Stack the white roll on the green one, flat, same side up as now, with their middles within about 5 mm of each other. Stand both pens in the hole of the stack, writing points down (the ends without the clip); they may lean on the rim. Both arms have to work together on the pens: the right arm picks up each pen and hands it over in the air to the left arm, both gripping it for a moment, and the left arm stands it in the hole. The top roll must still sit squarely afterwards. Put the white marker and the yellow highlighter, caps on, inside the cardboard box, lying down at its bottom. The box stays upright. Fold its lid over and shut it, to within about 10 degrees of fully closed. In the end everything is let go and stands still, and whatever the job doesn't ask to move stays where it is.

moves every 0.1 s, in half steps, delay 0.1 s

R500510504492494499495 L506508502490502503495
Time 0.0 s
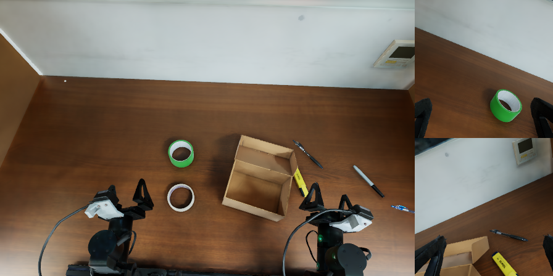C563 R583661290526507596591533473094 L444664297495513599593464509095

R501520510484490497495 L512514501482506503495
R499526516476484496493 L518520501470510508493
R493520518474478494493 L522504503469512510493
R489504521477474491493 L528492504467516512493
R488488523483472489493 L528496506467516512493
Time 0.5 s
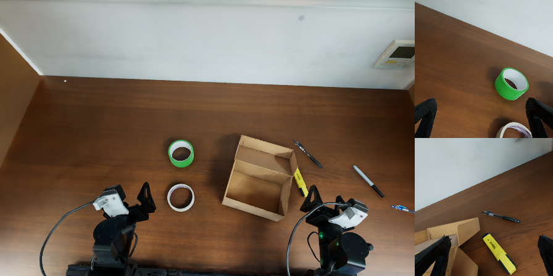C563 R585672292521526594591529471084 L447673297499535594594469512084

R488484525483470489493 L529498508467516512493
R492486525483470489493 L529498508467516512493
R494486526483472487493 L527496510467516512493
R494490526483472487493 L527496512467514512493
R496494526483472487493 L527496514467516512493
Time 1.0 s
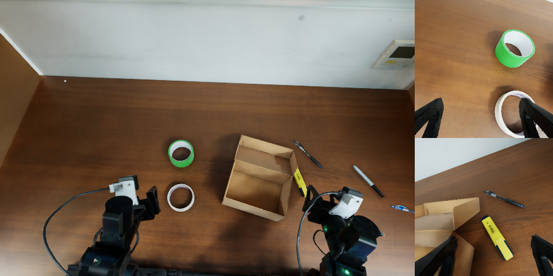C563 R584677295508545589595523480070 L453680296506564576597479510071

R500496526481474487493 L527498516467516510493
R502496528481474487493 L527500518469516510493
R504494530481474487493 L531500518469516510493
R506496530483474487493 L533502518468516508493
R508498530483476487493 L533502520466516508493
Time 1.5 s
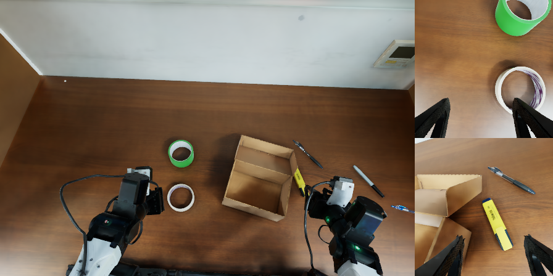C563 R583684298496563577598518490057 L457687295506587550599491505058

R508502534479474487493 L534502522466518506493
R511508537475470488500 L536504522466518506493
R511508539475470486500 L536506522470518504493
R509506538479472485500 L533504520474516502493
R508502536485474485500 L529500520480514501493
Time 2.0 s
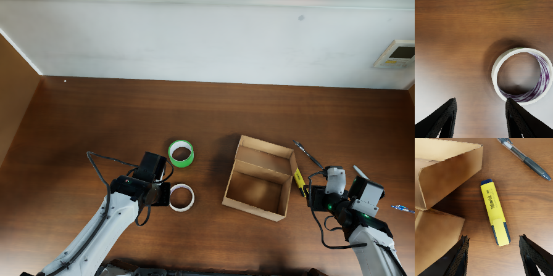C563 R583691300487580559599515502049 L462693295502598520600499498045

R510494529493482488500 L525494520490510499493
R510494525495484488500 L523492520494508498493
R508494526495486490500 L521494517492508499495
R508496528493486490500 L521496517490508499500
R508498528491486491500 L521498517488508499500
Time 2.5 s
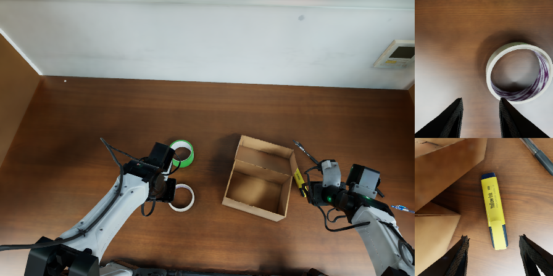C563 R584694303484586548599513510049 L464695296500600508600500493035

R508498528491486491500 L523498516488508499500
R508496526493488492500 L521496519492508499500
R507492522499492492500 L519494517498506496500
R507488522504494494500 L515490517502504496500
R505486520504494494500 L513488515504504496500
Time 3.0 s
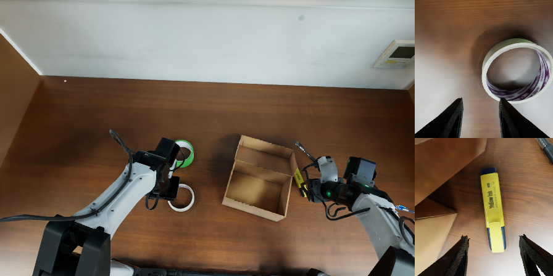C563 R584697304483590541598512514049 L466696296499600499600501490035

R505486520504496496500 L513490515
R505486520504496496500 L513490515
R505486520504496496500 L511492511
R505488516504496496500 L507496508
R503494508 L502498504
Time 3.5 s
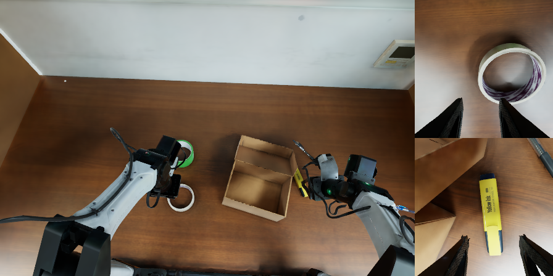C563 R585695306484590542598510516049 L467695298500600501599500489035

hold
hold
hold
R496516506498496500500 L498516498
R493534511498490498500 L496534496
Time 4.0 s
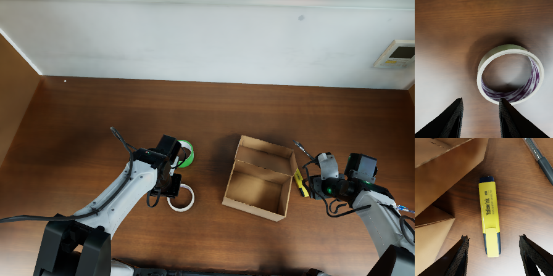C563 R585695306484590541598509517049 L468695298501600501599500488035

R491554517498488498500 L495554492
R491564519498488498500 L491572483494500502500
R491556509498492498500 L488564477492498505500
R492544499 L488548477492498503500
R494532494 L491536481
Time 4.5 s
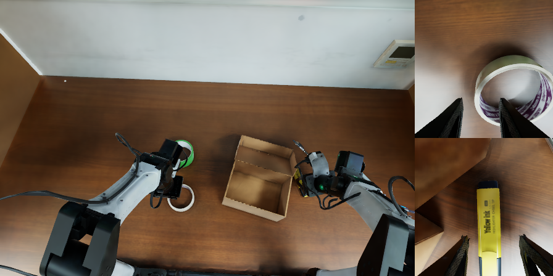C563 R584705311482590540597508524049 L468703299501600502599499488035

R493536486 L491536485
R493534480494500502495 L491530483496498502495
R493526478494500502495 L491522481496500502495
R493518480496500502493 L491516483496498502493
R493516482496500502493 L491516483496498502493
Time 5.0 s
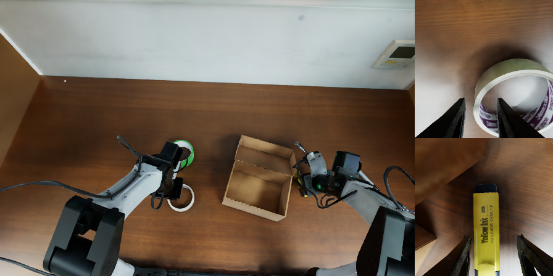C563 R583707312483590540597508525043 L468707299501600502599499488029

R493516482496500502493 L491514485496498502493
R493516482496500502493 L491514485496498502493
R495512486496500502493 L491512487498498502493
R497508492498500502493 L493508492498500502493
R498504496500500500493 L496502496500500502493
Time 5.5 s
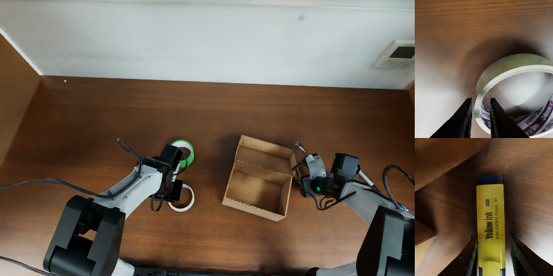C563 R583709310482591539597508525030 L467708297500600500599500488016

R498504496500500500493 L498500500500500500494
R498502494498502502493 L498500500500500500495
R498502494498500502495 L500500500500500500495
R498502494498500502495 L500500500500500500495
R498502494498502502507 L500500500500500500495
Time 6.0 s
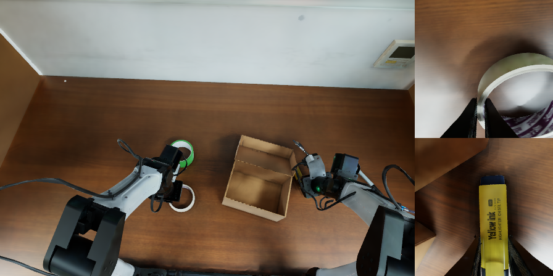C563 R583709310482590539597508525025 L467708297500600500599500488008

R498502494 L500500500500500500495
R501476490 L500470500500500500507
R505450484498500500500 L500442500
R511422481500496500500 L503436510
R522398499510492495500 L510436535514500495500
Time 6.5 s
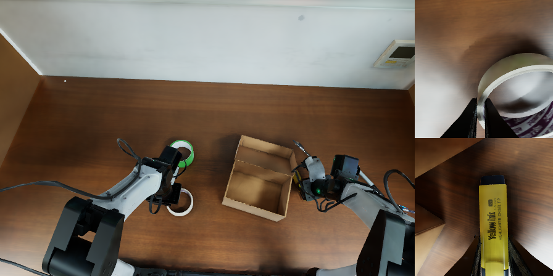C563 R581708305480592533596512525025 L466706293498600494599501488008

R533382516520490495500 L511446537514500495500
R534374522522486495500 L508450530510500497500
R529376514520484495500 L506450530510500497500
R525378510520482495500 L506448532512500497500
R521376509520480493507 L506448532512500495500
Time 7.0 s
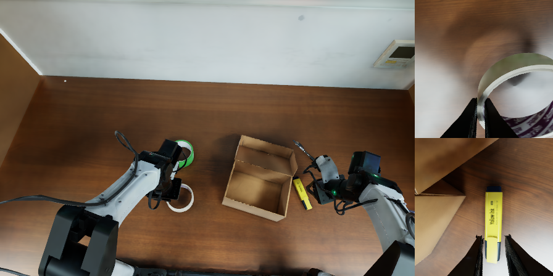C563 R584692300477593528594514530022 L467700295499600495599501488008

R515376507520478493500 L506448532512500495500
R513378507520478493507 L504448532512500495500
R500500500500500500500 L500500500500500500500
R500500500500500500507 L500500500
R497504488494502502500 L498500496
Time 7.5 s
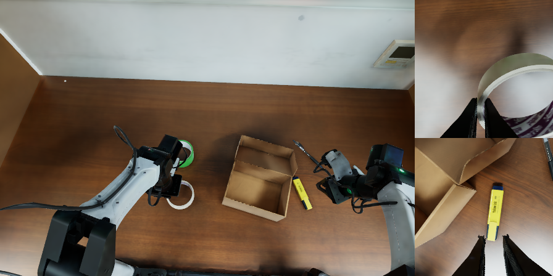C563 R585680298475593527591514539017 L467697297499600496599501487008

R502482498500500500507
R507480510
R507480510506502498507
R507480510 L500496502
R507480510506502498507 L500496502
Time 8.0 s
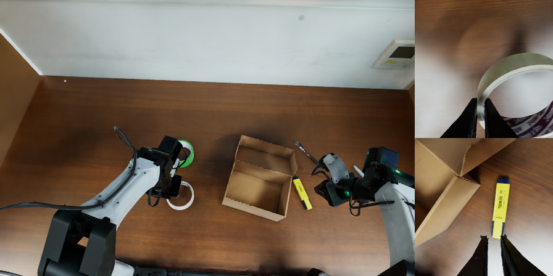C563 R584682296473593524591516538013 L467697296499600495599501487008

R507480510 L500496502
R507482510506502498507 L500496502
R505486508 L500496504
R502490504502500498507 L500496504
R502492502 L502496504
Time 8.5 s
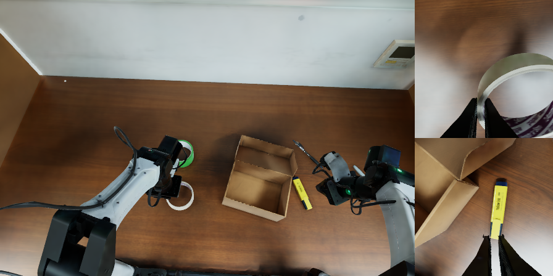C563 R584680297474593525591515538009 L467697296499600495599501487008

R502494502502500498507 L502496504
L502496504
R500500500500500500507 L502498504
L502498506
R500502500500500500507 L502498504
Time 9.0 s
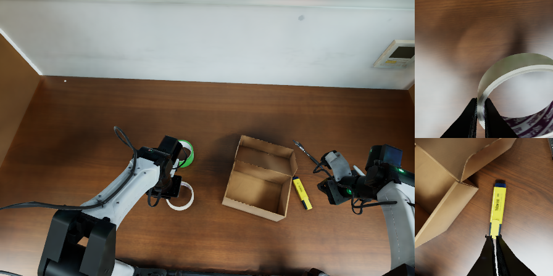C563 R584679297474593526591514539004 L467697296499600495599501487008

L500498504
R500502498500500500507
hold
R500502498500500500507
hold
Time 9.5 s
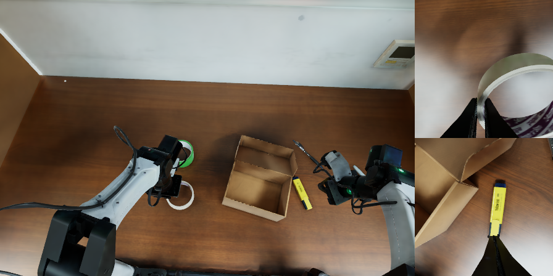C563 R584679297474593526591514539000 L467697297499600495599501487008

hold
hold
R498522498502504498540 L499484516
R496542498506508498540 L500468534
R491566493506512498526 L498466558504500500500
R487578489504514498509 L495474571
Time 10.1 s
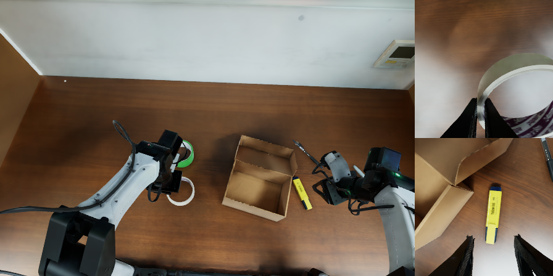C563 R585682298477592532592510537041 L468693301499600497599500488008

R485570487502514498500 L492484561
R485570487502514498500 L492490565500502500500
R487572489504514498500 L493494569
R487568487502514498500 L492498565
R485568487496510500500 L492502567
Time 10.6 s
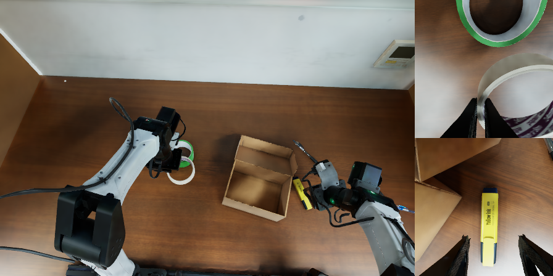C563 R584695299483590541595504530048 L468688316500600500599500488008

R487568493496508500500 L493504571498502500500
R489566493494506502500 L492506567
R487564483488504505500 L492514565500500500500
R487554485488502503500 L493522569
R489540487490502503500 L493524549
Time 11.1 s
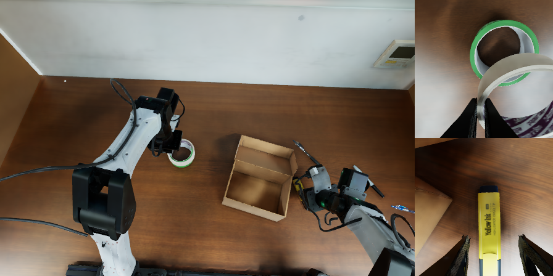C563 R583704300486588545596502527048 L468687332501600502599500488008

R489540487490502503500 L492536531
R491542487492502503500 L493540520
R489540487490500503495 L493534515
R489534483490500503495 L492526507
R489526485492500503493 L494514504
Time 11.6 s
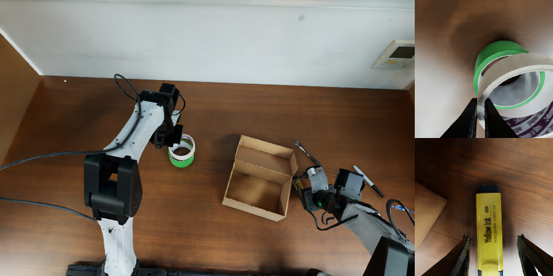C563 R583707301486589544597502526045 L467692337500600500599500488008

R491524485492500503493 L494510506
R491524483492500503493 L494512506
R491524485492500503493 L496512506
R493520486492500503493 L496510502
R495512492496500500493 L498508500
